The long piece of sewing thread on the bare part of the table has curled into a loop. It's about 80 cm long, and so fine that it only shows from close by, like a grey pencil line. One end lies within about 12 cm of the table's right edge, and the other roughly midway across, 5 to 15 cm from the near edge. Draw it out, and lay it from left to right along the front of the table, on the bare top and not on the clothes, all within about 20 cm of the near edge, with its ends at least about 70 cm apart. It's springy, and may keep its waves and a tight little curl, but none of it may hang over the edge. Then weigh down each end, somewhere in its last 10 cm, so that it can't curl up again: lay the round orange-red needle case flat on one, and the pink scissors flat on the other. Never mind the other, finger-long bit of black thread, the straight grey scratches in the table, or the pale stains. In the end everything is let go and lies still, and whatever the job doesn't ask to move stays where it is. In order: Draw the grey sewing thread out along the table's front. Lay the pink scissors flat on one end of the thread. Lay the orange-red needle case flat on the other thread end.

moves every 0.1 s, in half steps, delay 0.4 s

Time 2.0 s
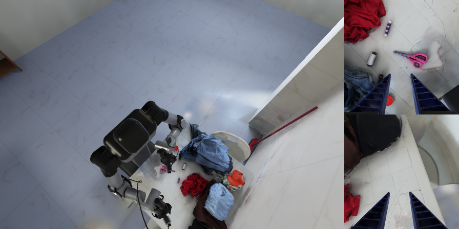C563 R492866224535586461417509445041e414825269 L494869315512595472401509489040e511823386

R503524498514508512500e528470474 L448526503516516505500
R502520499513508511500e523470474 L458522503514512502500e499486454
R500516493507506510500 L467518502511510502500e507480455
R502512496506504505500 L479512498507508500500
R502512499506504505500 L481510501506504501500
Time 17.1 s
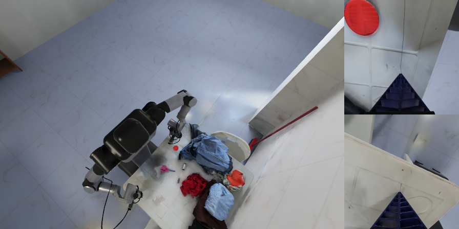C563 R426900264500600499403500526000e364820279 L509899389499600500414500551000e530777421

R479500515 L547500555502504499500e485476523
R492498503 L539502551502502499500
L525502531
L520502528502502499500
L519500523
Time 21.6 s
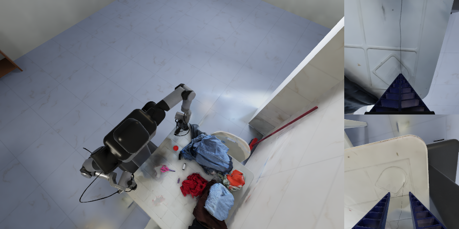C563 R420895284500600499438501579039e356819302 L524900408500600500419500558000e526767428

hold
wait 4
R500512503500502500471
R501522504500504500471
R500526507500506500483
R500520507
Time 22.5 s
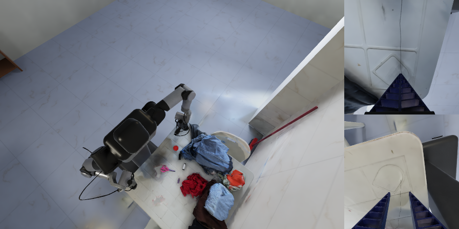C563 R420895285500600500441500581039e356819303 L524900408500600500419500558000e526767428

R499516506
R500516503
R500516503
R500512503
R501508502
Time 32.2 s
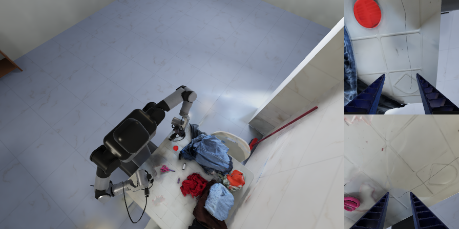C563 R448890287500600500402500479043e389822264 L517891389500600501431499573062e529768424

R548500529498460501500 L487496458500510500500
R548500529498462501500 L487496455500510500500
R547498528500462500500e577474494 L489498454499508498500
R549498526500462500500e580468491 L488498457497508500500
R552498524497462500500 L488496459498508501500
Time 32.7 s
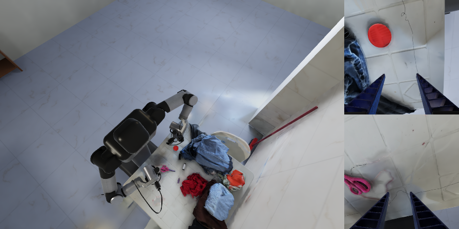C563 R461889295500600500416501446043e408821261 L514890378500600501437499578062e531774419

R550500528498462501500 L491496464500508500500
R547500528500462500500 L494498465499508498500
R528500514500480500500e544472500 L499500481
R525500514500484500500e542470499 L499500486
R529500509497478500500 L501500487500502500500
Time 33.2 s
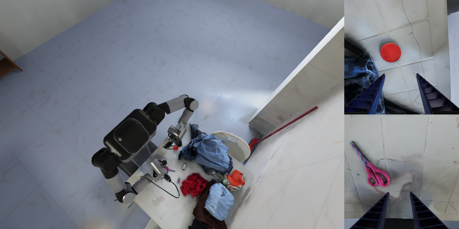C563 R474889303500600500440500420043e426816262 L510890368499600500443500582062e533780413

R529500516500478500500 L499498486
R520502510500486500500 L501498492
R517500507500490500500e527478503 L501500492
R515500507500488500500e526476501 L501500494502502499500
R515500504499488498500 L503498493
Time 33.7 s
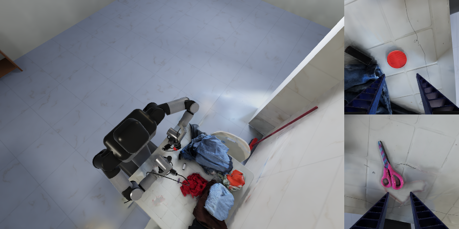C563 R482888309500600500460500409043e438811265 L508890363499600500446500584062e534783409

R510502507500492500500 L501498494
R512500506501492502500 L502500496
R512500506501492502500 L502500496
R514500505500492500500 L504500495
R508500504e514484499 L504500495
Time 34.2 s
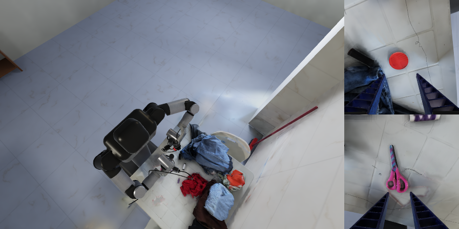C563 R486888311501600500470500405043e443807267 L508889362500600500447500585062e535784407

Re509484496 L503500498
R501502494
hold
hold
hold
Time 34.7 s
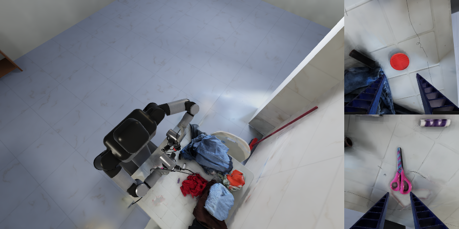C563 R488888313500600500476500403043e446806269 L508889361500600500447500585062e535785406

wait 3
R509524499 L500520500
R513544498500502500500 L500536497
R507536500 L497530502
R506528501 L497524502
R508528501500502500500 L496526501
R506528501 L497526502
R506524501 L497520502
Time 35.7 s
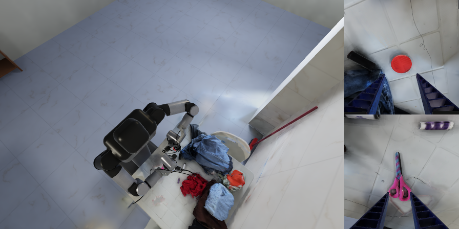C563 R490893312500600500474500403043e447806270 L509893360500600500447500584062e534787405

R504518502 L498514501
R501514502 L497514502
R501512502 L497514502
R500514503e507494503 L495514504
R500510503e507492500 L497510502
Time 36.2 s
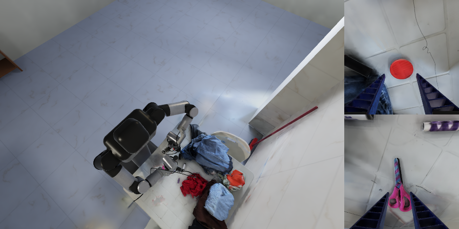C563 R492900311500600500473500404043e447808273 L509899360500600500446500584062e534790404

R502506499 L497510502
R501508502 L496512501
R501506504 L497508502
R498502504 L497504502
R500500503
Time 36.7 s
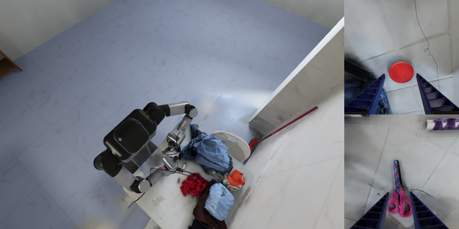C563 R492903311500600500473500404043e448808274 L509901360500600500446500584062e533792404

hold
hold
L497502502
hold
hold
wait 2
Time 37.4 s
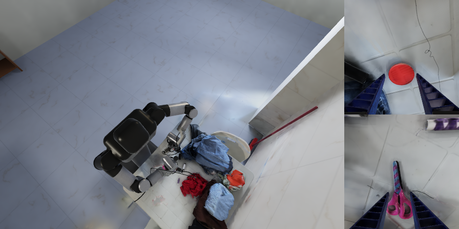C563 R492903311500600500473500404043e448808275 L508902360500600500446500584062e533793403

R500500503500500500465 L500500500500502500476
R500500503500500500465 L500500500500502500476
R501500502500500500478 L500500500500500500487
R500500500500502500488 L502500499500500500491
R502500499500502500488 L502500499500500500491
R500500497500500500488 L502500499500500500491
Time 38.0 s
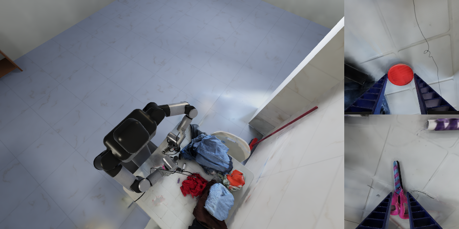C563 R492903312500600500473500404026e448808275 L508903360500600500447500585051e533793404

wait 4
R499474498500504500490 L500484500500496500490
R499446498500506500490 L500468500500492500490
R479448485500506500490 L501460509498492501490
R456464470502508499490 L503462518498492501490
R447478467500508500490 L502466520500490500490
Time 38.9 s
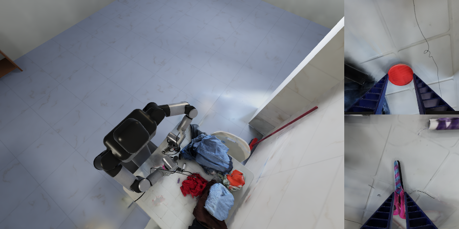C563 R491903312500600500472500404021e448808274 L508902361500600501447499585049e533792404

R447488472500506500490 L503478528500490500490
R443496470500506500490 L507488540500490500490
R437500461500506500490 L508494549500490500490
R460500479 L502496533501494502490
R460500479500504500490 L502498533501492502490
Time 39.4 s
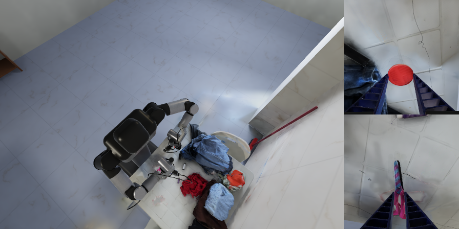C563 R483894305500600500465500406021e442805262 L510894364500600500440500580049e534786409

R449500470500508500490 L504496539498490501490
R436502460501508502490 L508496551501488502490
R461502481e457504482 L502498533501494502490
R460502479500504500490e454506484 L504498532501494502490
R450498472500506500490 L505498541500490500490
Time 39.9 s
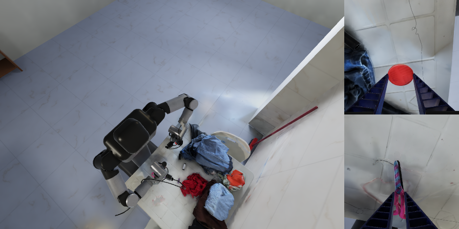C563 R471893297500600500460500408021e431805253 L513892373501600500434501575049e532780416

R439500460500510500490 L509496553500488500490
R465500479 L502498533501494502490
R462500478500504500490 L504498532501494502490
R452500471500506500490 L507498540501490502490
R437502461501508502490 L512498553503488500490
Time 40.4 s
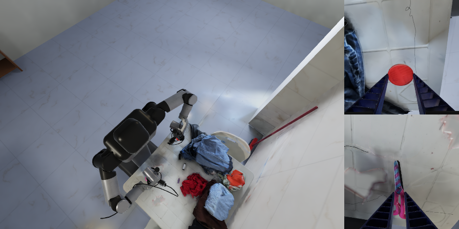C563 R458894288500600500455500411021e417803246 L515892383501600499428501569049e530773422

R460500479 L505498534500492500490
R463500480500504500490 L504498529502494499490
R461500477500504500490 L503498528501494502490
R456500473498506501490 L504498529501494502490
R467500482e457490499 L503498525500494500490
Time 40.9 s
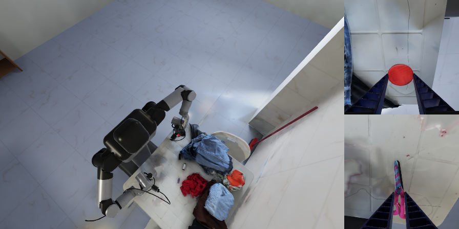C563 R446894280500600500450500413021e403799241 L518891392500600500423500564049e527767427

R475500489500504500490e467496502 L501500519
R483500490 L500500517503496500490
R486500491 L501498514
R486500491502502499490 L499498513
R488500494 L501500512500498500490
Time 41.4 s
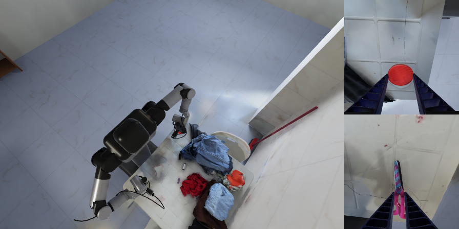C563 R437894275500600499447499415021e394795239 L519891398500600499420501560049e526763429

R491498494 L498500511
R491498494 L499500513500496500490
R490500493 L498500511
R490500497500502500490 L500500510
R496500501 L499500506
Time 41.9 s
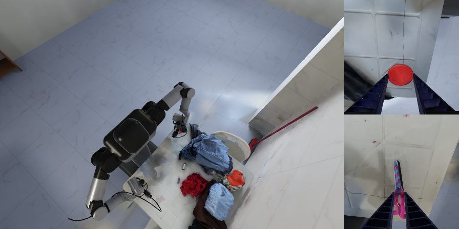C563 R433894272500600500445500416021e389793239 L520890400500600500419500559049e525762429

L498500504
L495498504
L495498504
L495500504
hold
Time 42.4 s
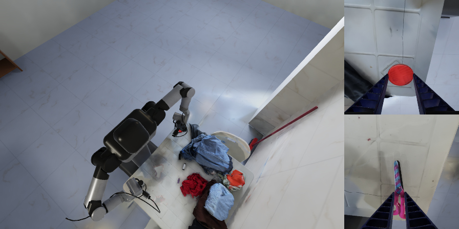C563 R431894271500600500445500417021e387791238 L520890402501600500418501558049e525761430

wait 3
R500508500 L499516498
R500516500 L499528498
R499518498 L500530503
R497516500 L501526504
R497514500 L502520503
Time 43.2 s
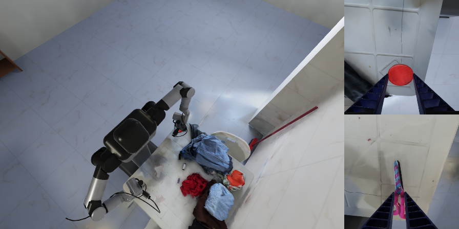C563 R432895271501600500445500417021e387792239 L520891402500600500418500558049e525762430

R496508501 L502512503
R497510500 L502510503
R497512500 L501512502
R497514500 L503512500
R497510500 L503508500
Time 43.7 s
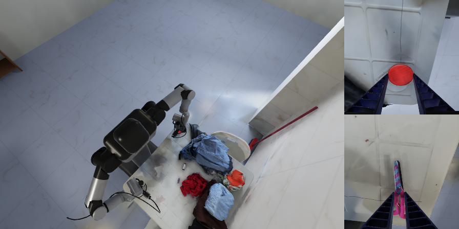C563 R432898271501600500444500417021e388794239 L519897402500600500418500558049e526767429

R497510500 L501510502
R497512500 L501512502
R497510500 L501508502
R497504500 L504502502
hold
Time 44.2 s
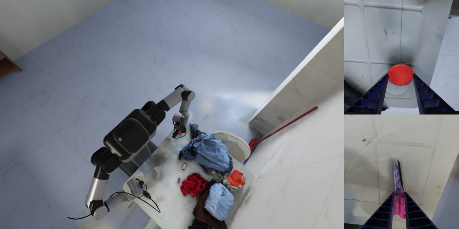C563 R432900271501600500444500417021e388795240 L519899402500600500418500558049e526770428

hold
hold
R497502500501500502519 L501500502500500500515
R497502500501500502519 L501500502500500500515
R500500500500500500514 L501500502500500500511
hold
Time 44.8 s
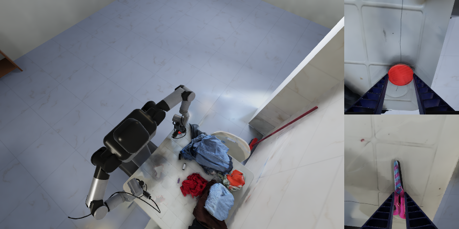C563 R432901271501600500444500417021e388795240 L519901402500600500418500558049e526771428

hold
hold
hold
R500478500 L500478500
R500458500 L500458500
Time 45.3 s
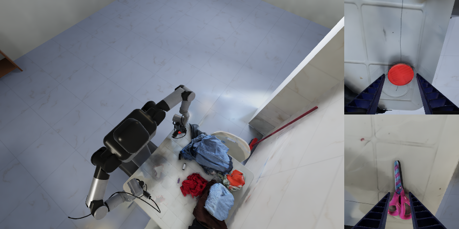C563 R432902271501600500445501417039e388795240 L519901402500600500418500558063e526770428

R506438498 L499440496
R504428499 L498430494
R507436500 L500438493
R506448501 L500450493
R504472499 L499474496
R504490499 L499492496
L499498496
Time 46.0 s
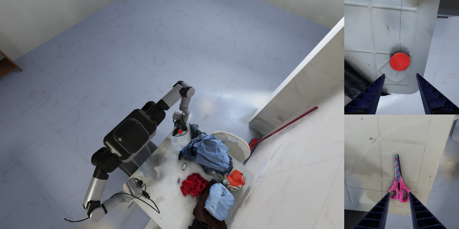C563 R431889271500600500444500417039e387789237 L519888403500600500418500557063e524759430

L499498496
L499500496
L499500496
hold
hold
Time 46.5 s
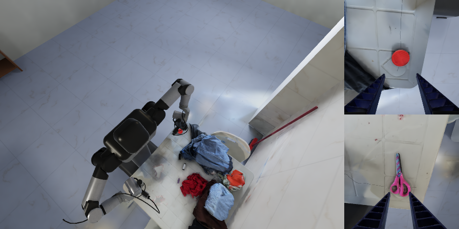C563 R431884271500600500444500417039e386785236 L519883403500600500418500557063e522754431

hold
hold
hold
hold
hold
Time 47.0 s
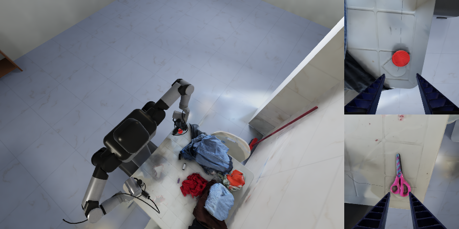C563 R432884271500600500444501417039e386785236 L519883402500600500418500558063e522754431

hold
hold
hold
hold
hold
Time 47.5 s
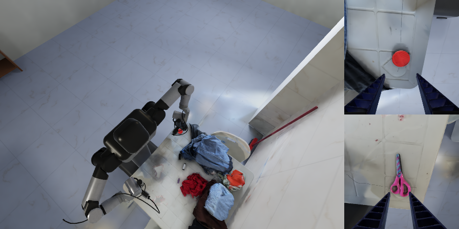C563 R432884271500600500444501417039e386785236 L519883402500600500418500558063e522754431

done
